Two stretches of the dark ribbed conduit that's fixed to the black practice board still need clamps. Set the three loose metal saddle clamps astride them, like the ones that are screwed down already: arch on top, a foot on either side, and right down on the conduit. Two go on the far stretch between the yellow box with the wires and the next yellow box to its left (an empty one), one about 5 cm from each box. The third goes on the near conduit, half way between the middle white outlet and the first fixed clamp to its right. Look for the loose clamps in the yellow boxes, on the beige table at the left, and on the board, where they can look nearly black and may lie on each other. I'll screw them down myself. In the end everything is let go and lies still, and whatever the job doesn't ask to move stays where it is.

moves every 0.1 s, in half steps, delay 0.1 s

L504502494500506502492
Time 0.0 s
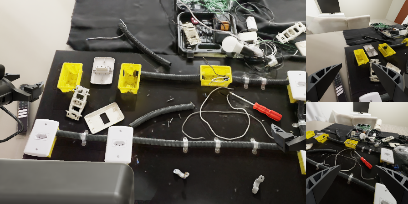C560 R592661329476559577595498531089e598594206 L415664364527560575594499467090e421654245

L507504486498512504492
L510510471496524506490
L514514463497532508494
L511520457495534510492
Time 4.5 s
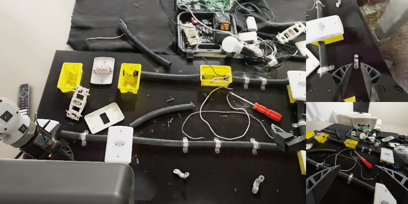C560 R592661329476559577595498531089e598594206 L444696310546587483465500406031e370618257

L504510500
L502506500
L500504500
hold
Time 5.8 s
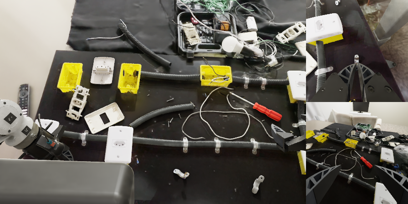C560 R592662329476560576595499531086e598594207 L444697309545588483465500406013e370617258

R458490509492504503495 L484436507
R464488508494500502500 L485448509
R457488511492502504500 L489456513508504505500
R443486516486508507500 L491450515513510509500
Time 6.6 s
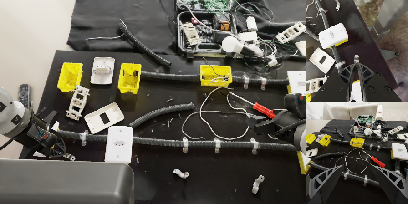C560 R573658333479571567597510520072e601595214 L442681314534594493453511412013e367609260

R427484515486506505493 L515486523531520514500
R427484515486506505495 L519486521529520514500
R427486513484504505494 L519488521529522516500
R429484515484504505500 L521486519529522514500
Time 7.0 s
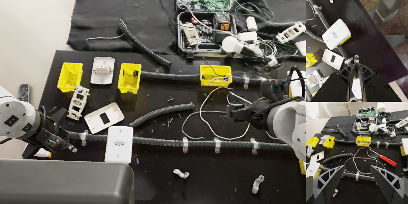C560 R559655335479577560598517513065e605592227 L444679320522597510439522424013e368609263

R429484515484504505494 L519486517529522514500
R429484515484504505495 L517488517529522516500
R429484517486504505493 L519488517529522514500e505502518
R433484518486506505495 L521488517529522514500e505500518
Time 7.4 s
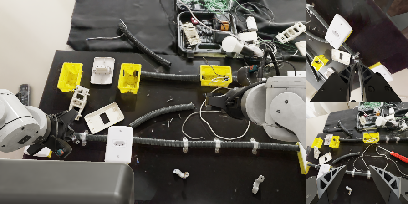C560 R544652338478583551597523506058e606585244 L447676324514595529426529440013e369611265

R433486516484506505494 L517488521529522516500
R433484516484506505500 L519488519529520516500
R433484518486506505494 L519488517529522514500
R433484518486506505495 L521490513527522514500
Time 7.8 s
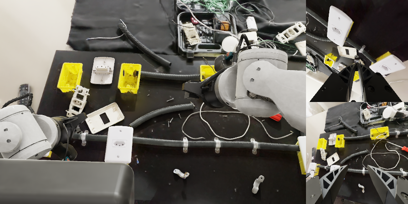C560 R531649341476587542596528497051e603576262 L449674329508588547414531458013e371613268

R433484516484506503493 L519490515527522516500
R433484516484506503495 L519492515527522516500
R433486516486506505494 L517492515527520516500
R433486516486508505500 L519492513527522514500
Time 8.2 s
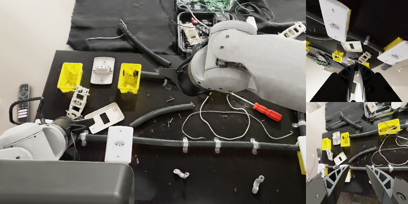C560 R517646343475591533594531488043e595570277 L452671334506576564406526478013e372615268

R433486516484508505494 L521494513527522514500
R431486518484506507495e456510557 L515494515527520516500
R433486518484506507493e463554556 L515496515527520516500
R429486515484508507495 L517496515527522516500
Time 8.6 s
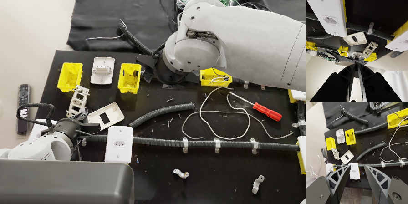C560 R504644346473593524592532480036e586570288 L456668338509562578402518498013e373617268

R425482515485508509494 L515496515525522518500
R423482513485508509500 L515496515527520518500
R425484515485508509500 L515494517527520516500
R425484515485508509500 L515496517527522516500
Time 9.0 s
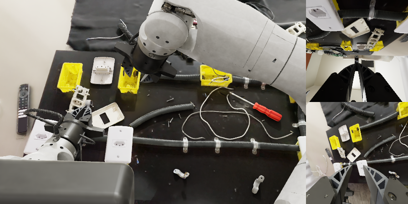C560 R490641349471594515590533470029e577585299 L459665342515545588401504515013e373618267

R431492512485508509500 L513494519527520516500
R437500512486506507500 L511496519527520518500
R448518509490504505500 L513494517527520516500
R460528507494502502500 L509494515525516514500
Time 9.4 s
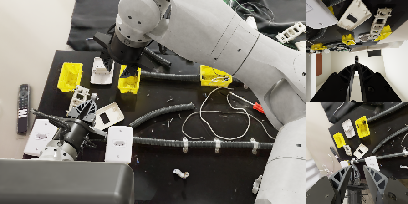C560 R477640352466594508586534463029e565592305 L462663346524529593405488529013e373618267

R476526504496502502500e474532506 L505498512517512511500
R484524501e482534501 L507498510515512509500
R488522501 L507496510515510509500
R490520501 L503500508510508507500
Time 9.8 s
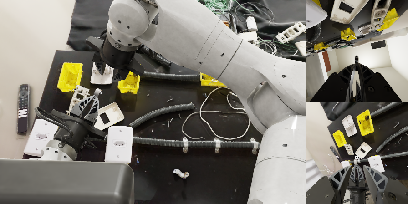C560 R473645352465594506586534461029e560597306 L464662348531518593409476535013e373617268

R494516502 L504500506508508505500
R496516500 L504498506508506505500
R496512500 L502500504506504504500
R496512500e490518499 L504500504504504504500
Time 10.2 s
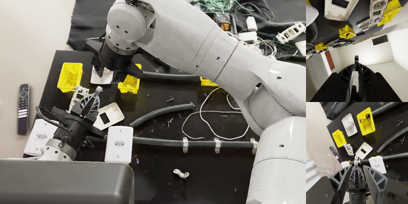C560 R471648353465593506585534461029e559599306 L465661350534513593412470537013e373617268

R496512502e490520499 L504500504506506504500
R494512500 L504498506508506505500
R496506500 L502502504504504504500
hold
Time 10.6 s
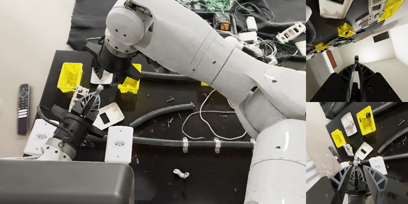C560 R471650353465594506585534461029e558602306 L465660351537510592414466538013e373617269

hold
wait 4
R494512502
R488522505
R488526503498500498500
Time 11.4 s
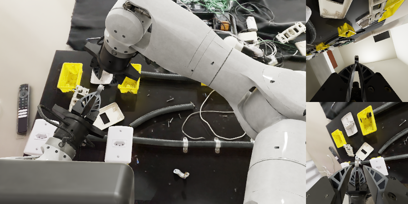C560 R470652353465593506585535461029e557602306 L465661351538510592414466539013e373617269

R488522503
R490518501
R494516500
R498510500
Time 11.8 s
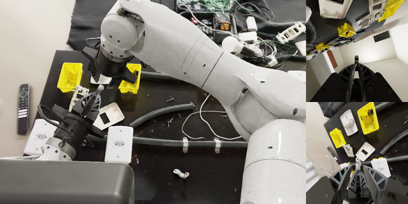C560 R467656354466594506586534461029e555604307 L465661351538510592414466539013e373617269

R498506500
R500504500e496512496
Re496514496
R498500498498500502479
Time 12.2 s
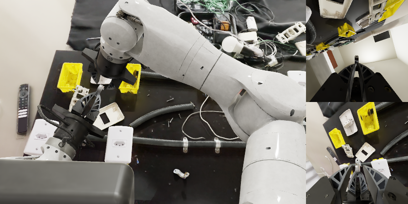C560 R467657354466594506586534461029e554605307 L465661351538510592414466539013e373617269

R498498500498500500479
R500500500500500500488
hold
hold
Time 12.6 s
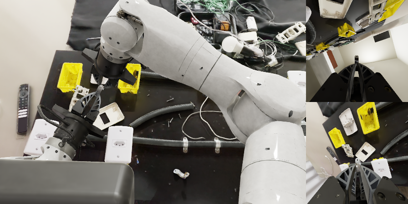C560 R467657354466594505586534461012e554606306 L465661351538510592414466539013e373617269

hold
R500500500500500500504 L500500500500500500518
L500500500500500500518
L500500500500500500512
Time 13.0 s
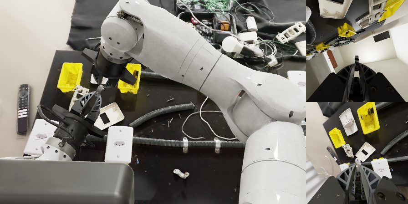C560 R467657354465594505586534461012e554606306 L465661351538510592414466539023e373617269

hold
hold
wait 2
R506502508 L493498482
R513504517 L486496467
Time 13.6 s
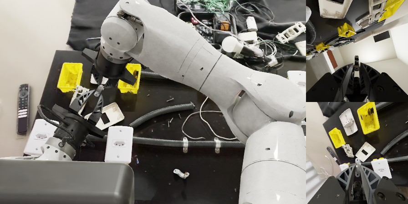C560 R467657354465594505586534461012e554606306 L465660350538510592414466539029e373616268

R534510532504498494500 L477496459500506504500
R553516539509496489500 L469494460499510508500
R552516535509496491500 L470494470499508508500
R554518531509496491500 L473492486499512510500
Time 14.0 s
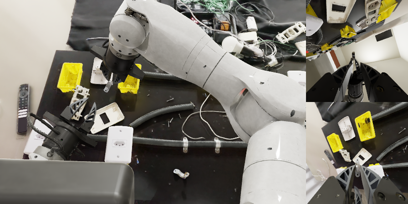C560 R474660360469595508588532465012e556605306 L461659343542511590417464543029e369610264

R560520532511494487500 L474494498499518514500
R566522532511494487500 L468490506501518516500
R543514521507496492500 L476490508501510510500
R547514521507496492500e520480497 L478488507501510510500
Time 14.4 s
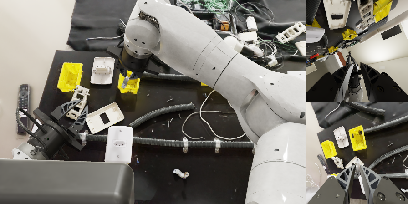C560 R485663365476596514592527471012e560604305 L457659342551517585426457552029e364601260

R556516527511492489500e524476496 L478490503499516512500
R572522533513494485500 L468488508501518514500
R545514521507496492500 L476490508501510510500
R543514519505496492500 L475492510501510512500
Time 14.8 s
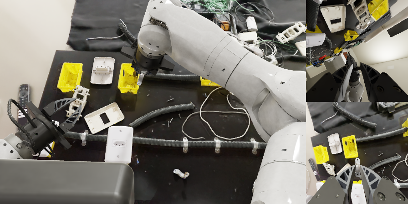C560 R496667371482596520595522477012e564601304 L453658342558522578436453561029e362593256

R556518529509494489500 L476492506501516512500
R568522532513494487500 L467488510501518514500
R547516521507496492500 L474492508501510512500
R543516517505496492500e514490495 L475490510503510512500
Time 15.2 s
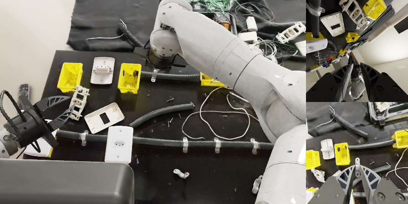C560 R506670376488596526597517483012e567601302 L449657342565527571447448568029e361588253

R556518527511494489500e516490495 L476494506499516512500
R572522531513492485500 L469490510501518514500
R547516519507496490500 L477490510503510510500
R543516519505496492500 L477490510501510512500
